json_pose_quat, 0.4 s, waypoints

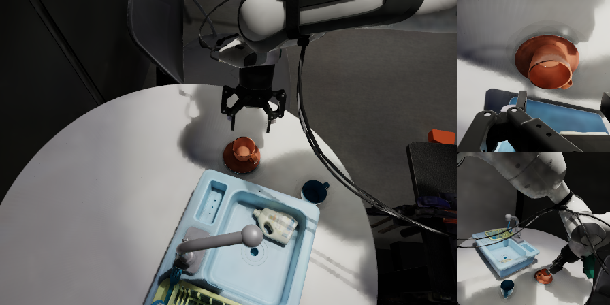R 635 -249 99, 0 50 -87, -100 -3 -2, 76. Camera 652 127 721, 4 -45 -89, -100 -10 0
{"arm": {"position": [0.635, -0.249, 0.099], "rotation": [0.186, -0.696, 0.670, 0.177], "gripper": 0.076}}

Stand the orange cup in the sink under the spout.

{"arm": {"position": [0.647, -0.248, 0.082], "rotation": [0.177, -0.702, 0.666, 0.181]}}
